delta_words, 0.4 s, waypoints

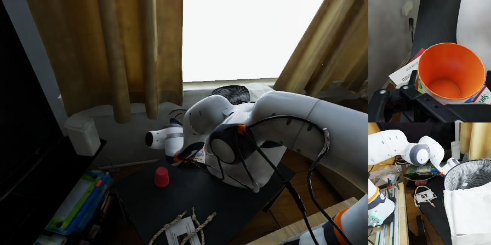R 99 751 762, 65 54 53, 64 -1 -77, 88. Camera 859, 4 62 78, 100 -6 0

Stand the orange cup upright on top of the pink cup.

R left 1 away 4 ccw 1
